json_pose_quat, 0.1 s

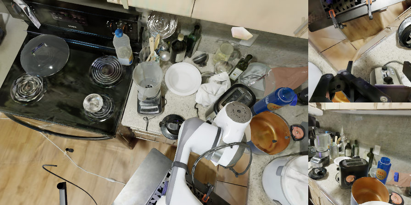R 330 72 338, -8 -11 -99, 31 94 -13, 88. Camera 107 213 1213, 24 18 -95, 58 -81 0
{"arm": {"position": [0.330, 0.072, 0.338], "rotation": [0.031, -0.159, -0.985, 0.059], "gripper": 0.088}}

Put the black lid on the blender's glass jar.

{"arm": {"position": [0.345, 0.133, 0.283], "rotation": [0.015, -0.348, -0.937, 0.030]}}
